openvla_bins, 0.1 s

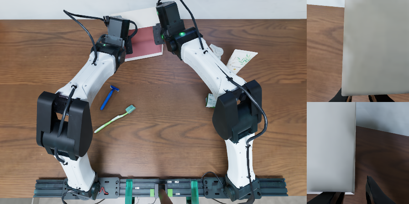R 41 -281 758, -12 -47 87, 98 -20 3, 20. L -138 -234 767, -15 -44 89, 99 -14 9, 18. Camera 788, 0 -32 -95

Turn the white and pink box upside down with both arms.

128 128 128 128 128 129 56 128 128 128 128 128 128 56
